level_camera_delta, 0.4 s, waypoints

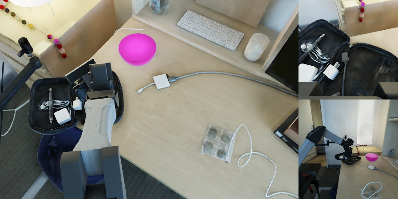R -188 715 405, -50 68 53, 73 0 68, 33. Camera 774, 0 87 50, 100 0 0

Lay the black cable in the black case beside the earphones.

R492522501499502499501
